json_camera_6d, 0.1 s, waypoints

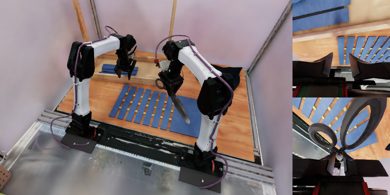R 125 -26 841, -17 60 78, 83 -35 44, 26. L -131 -128 1028, 5 50 86, 96 22 -18, 60. Camera 810, 0 -64 -77
{"right": {"position": [0.125, -0.026, 0.841], "rotation": [-0.539, -0.717, 0.442, 0.826, -0.346, 0.445], "gripper": 0.026}, "left": {"position": [-0.131, -0.128, 1.028], "rotation": [0.280, -0.837, 0.469, 0.959, 0.220, -0.180], "gripper": 0.060}}

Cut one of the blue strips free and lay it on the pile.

{"right": {"position": [0.090, -0.051, 0.828], "rotation": [-0.655, -0.727, 0.208, 0.702, -0.483, 0.523], "gripper": 0.000}, "left": {"position": [-0.132, -0.128, 1.027], "rotation": [0.279, -0.833, 0.477, 0.959, 0.218, -0.179], "gripper": 0.060}}
